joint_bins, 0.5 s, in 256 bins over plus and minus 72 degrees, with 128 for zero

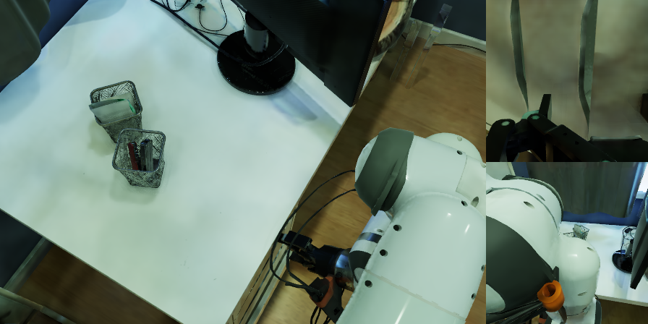R joints -24 69 1 -117 97 121 -98, 408 25 -139, 39 76 -52, 22 47 86, 88. Camera 38 96 1051, 44 3 -90, 7 -100 0

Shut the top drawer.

121 141 125 136 120 112 124 255
